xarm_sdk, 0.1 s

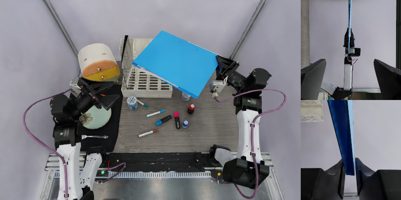R 346 -264 417, 71 71 2, 0 -3 100, 17. L 200 176 421, 75 -67 0, 1 1 100, 87. Camera -160 8 963, 50 3 -87, 0 -100 -3
right.set_servo_cartesian([346.0, -263.9, 416.6, 88.7, -1.1, 135.1])
right.set_gripper_position(166)
left.set_servo_cartesian([200.1, 175.7, 421.1, 90.2, 0.8, 48.2])
left.set_gripper_position(839)

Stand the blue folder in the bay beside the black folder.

right.set_servo_cartesian([336.5, -207.5, 421.9, 88.6, -3.2, 139.8])
right.set_gripper_position(0)
left.set_servo_cartesian([198.0, 174.6, 420.3, 90.4, 0.7, 48.1])
left.set_gripper_position(848)
